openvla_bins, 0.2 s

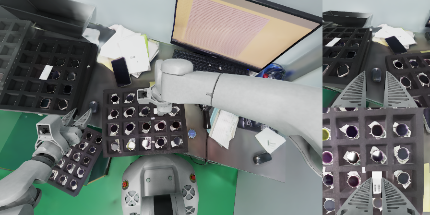R -9 12 677, -10 29 95, -4 -96 29, 23. L -340 19 606, -1 -54 84, 100 4 4, 52. Base. Head -16 52. Camera 705, 5 -30 -95

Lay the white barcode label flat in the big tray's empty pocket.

128 129 131 128 128 128 48 128 128 128 128 128 128 115 128 128 128 128 128
